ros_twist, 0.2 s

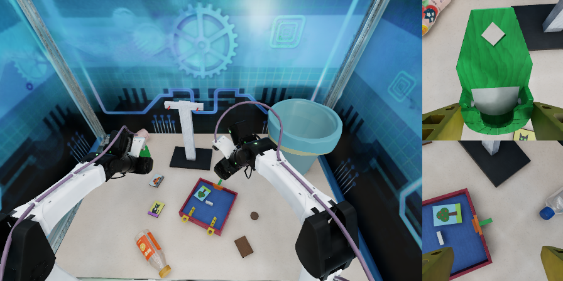R 420 -105 199, 44 31 -84, 72 -68 13, 74. L 433 232 178, 60 -5 -80, -11 -99 -3, 56. Camera -42 -63 807, 69 3 -72, 2 -100 -1

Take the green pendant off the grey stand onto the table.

right_twist: {linear: {x: -0.025, y: 0.082, z: -0.082}, angular: {x: -0.07, y: 0.20, z: 0.10}}
right_gripper: {position: 0.075}
left_twist: {linear: {x: -0.036, y: 0.044, z: -0.053}, angular: {x: 0.06, y: 0.40, z: -0.05}}
left_gripper: {position: 0.014}
